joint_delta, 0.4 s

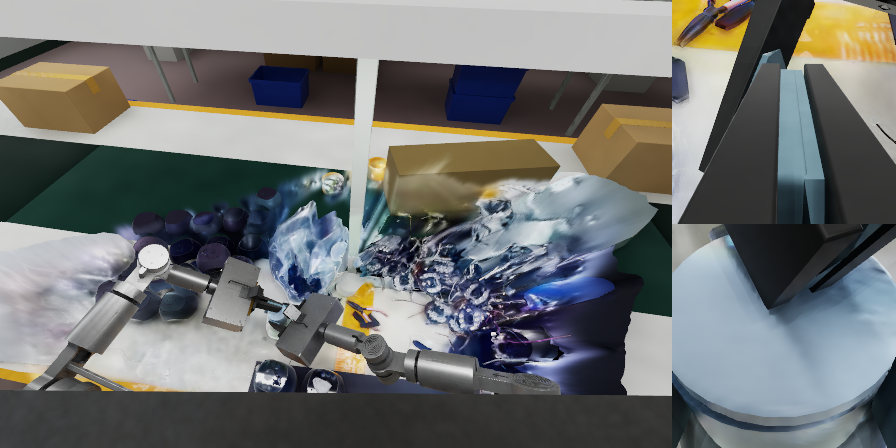R joints 123 -107 -1 38 -45 -9 -90, 381 141 102, 43 75 -50, 86 -51 -1, 47. L joints -105 -86 110 -82 -65 79 79, 391 153 137, -6 -85 -53, -100 7 -1, 0. Torso joints 64. Base. Camera 73 0 808, 66 1 -75, 1 -100 0

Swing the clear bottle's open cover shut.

R503501500499495499503496 L499494502515503491511500 B500500500
